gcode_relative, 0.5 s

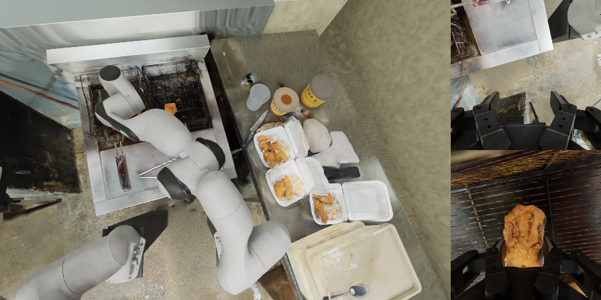R 625 258 -1, 3 11 -99, -100 -3 -3, 47. L 236 428 326, 0 0 -100, -100 4 0, 66. Camera 186 -65 965, 22 -16 -96, -5 -99 15

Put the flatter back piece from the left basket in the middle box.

T1 G91 G1 X-2.1 Y-6.6 Z74.8 A0.0 B0.0 C0.0 S47.0
